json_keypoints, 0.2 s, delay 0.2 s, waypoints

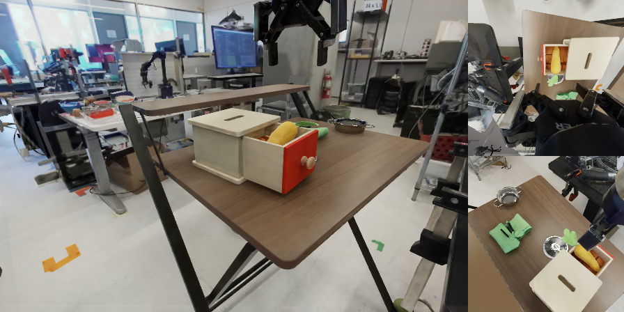R 594 183 216, 1 -16 -99, 100 8 0, 89. Camera 352 557 229, 68 -62 -39, -68 -73 -3
{"arm": {"points": [592.8, 201.8, 334.3, 539.6, 179.0, 216.0, 647.9, 187.2, 215.6]}}

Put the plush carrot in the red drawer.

{"done": true}
